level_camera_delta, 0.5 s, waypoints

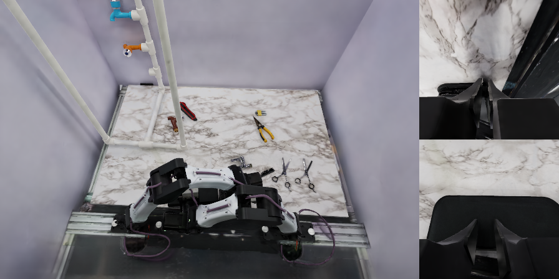R -95 956 313, -11 40 91, 99 3 11, 26. L 44 985 293, -2 100 0, 6 0 -100, 9. Camera 999, -1 85 52, 100 1 0

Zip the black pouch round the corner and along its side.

R506520493494497496500 L503497553500482499491
